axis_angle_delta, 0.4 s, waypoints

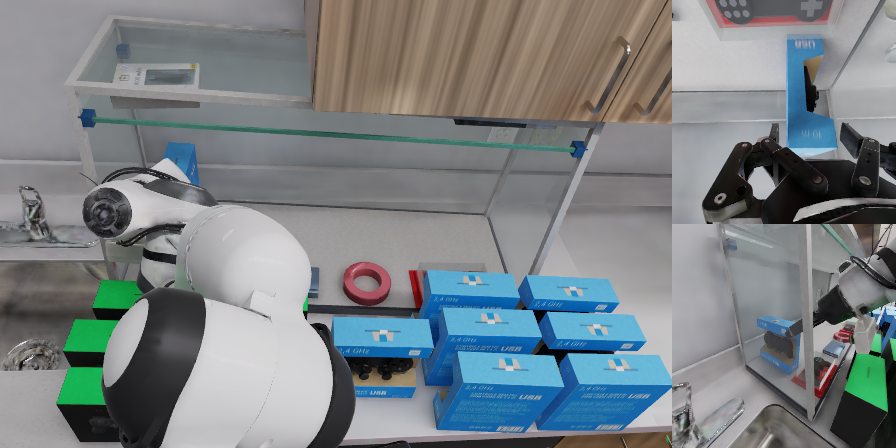R 661 -13 187, 76 -6 -65, 8 100 0, 74. Camera -122 -204 923, 69 -14 -71, -10 -99 10

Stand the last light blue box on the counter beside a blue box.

position: 1.8 -0.2 -1.3; rotation: 0.30 -0.91 0.28 0.3; gripper: 3.4
